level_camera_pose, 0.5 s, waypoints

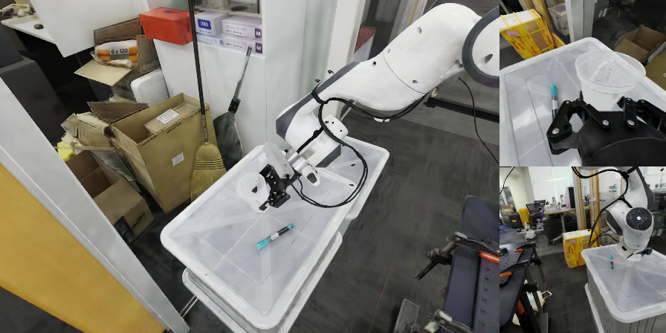R -10 666 532, -70 68 -22, -31 -2 95, 73. Camera 729, -4 70 72, 100 5 0
R497667383430568478469498595073

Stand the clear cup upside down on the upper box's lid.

R504665382466592481449499586072
